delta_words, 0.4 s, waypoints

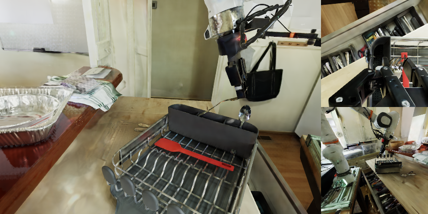R 241 187 493, 33 91 -24, -53 -3 -85, 26. Camera 456, 2 44 90, 100 -4 0

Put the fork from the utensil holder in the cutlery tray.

R right 14 up 40 near 7 tipaway 2 cw 1 close 25
